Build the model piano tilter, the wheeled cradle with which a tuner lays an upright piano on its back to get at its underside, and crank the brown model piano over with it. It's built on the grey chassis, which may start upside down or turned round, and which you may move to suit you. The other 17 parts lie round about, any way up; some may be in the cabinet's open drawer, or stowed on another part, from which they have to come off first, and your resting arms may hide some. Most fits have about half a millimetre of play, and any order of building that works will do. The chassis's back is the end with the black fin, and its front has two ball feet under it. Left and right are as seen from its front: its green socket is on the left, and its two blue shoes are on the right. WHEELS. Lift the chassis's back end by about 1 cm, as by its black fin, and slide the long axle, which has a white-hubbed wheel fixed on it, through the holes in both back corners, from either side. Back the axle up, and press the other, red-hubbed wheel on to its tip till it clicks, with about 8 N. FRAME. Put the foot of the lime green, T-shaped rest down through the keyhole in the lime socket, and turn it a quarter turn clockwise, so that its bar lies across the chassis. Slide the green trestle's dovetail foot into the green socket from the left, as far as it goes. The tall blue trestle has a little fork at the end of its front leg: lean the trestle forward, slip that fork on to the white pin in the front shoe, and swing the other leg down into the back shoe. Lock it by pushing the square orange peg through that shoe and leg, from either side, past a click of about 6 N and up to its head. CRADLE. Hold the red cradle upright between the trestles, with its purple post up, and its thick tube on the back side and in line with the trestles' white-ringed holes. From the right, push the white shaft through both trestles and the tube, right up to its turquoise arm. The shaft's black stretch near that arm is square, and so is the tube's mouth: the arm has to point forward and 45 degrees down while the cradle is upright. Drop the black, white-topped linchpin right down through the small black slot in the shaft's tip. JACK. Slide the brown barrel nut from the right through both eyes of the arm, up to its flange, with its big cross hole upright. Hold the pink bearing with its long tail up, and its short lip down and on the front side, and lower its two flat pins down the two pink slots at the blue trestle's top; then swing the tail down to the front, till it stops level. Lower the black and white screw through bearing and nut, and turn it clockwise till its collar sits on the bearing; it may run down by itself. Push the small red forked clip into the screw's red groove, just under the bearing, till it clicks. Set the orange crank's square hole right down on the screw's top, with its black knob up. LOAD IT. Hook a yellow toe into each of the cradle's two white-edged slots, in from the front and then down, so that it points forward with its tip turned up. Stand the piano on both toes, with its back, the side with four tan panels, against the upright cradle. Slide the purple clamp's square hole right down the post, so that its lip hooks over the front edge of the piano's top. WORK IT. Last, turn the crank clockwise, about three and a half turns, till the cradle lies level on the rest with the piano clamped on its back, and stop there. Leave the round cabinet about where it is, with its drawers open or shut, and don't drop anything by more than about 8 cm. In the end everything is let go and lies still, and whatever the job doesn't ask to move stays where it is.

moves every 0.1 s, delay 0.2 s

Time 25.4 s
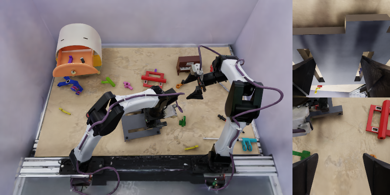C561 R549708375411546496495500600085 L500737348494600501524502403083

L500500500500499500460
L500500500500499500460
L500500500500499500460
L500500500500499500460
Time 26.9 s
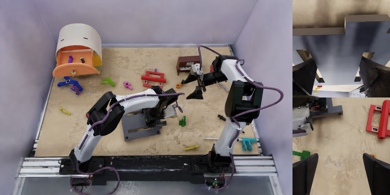C561 R549708375411546496495500600085 L500737348493600500524502403076

L499462503
L494463499
L490468496498500503490
L488473494498500504490
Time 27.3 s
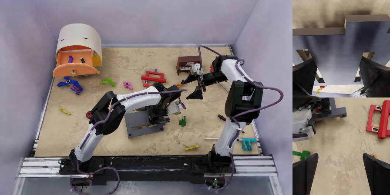C561 R549709375411546496495500600085 L505734352497600503525504403076

L489475494498500503490
L491475495
L492475496
L492475496
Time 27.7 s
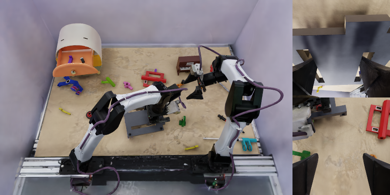C561 R549709375411546495495500600085 L504733351495600502525503403076

L492477496
L491481495
L491485495
L492487496
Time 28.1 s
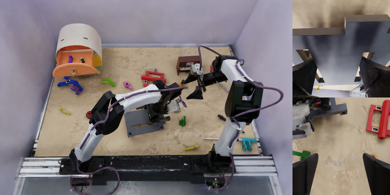C561 R549709375411546495495500600085 L504731351495600502525503403076

L496488498
L499490500
L501494501
L502499501
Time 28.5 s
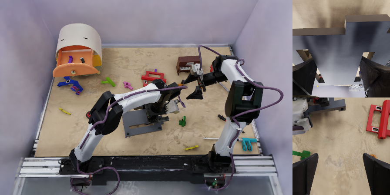C561 R549709375411546495495500600085 L501728350493600500525502403076

L502503501
L502504501
L502504501
L502504501
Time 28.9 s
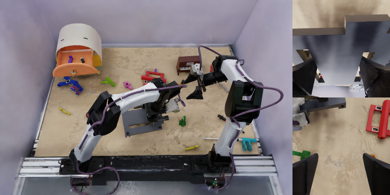C561 R549709375411546495495500600085 L502726350494600501525502403076

L501504501
L501504501
L501504501
L501504501
L501503501
L501503500
L500503500
L500503500
L500503500
L500503499
L500502500499497496490
L501501502499494491490
L501498503499490484490
L499493503499487477490
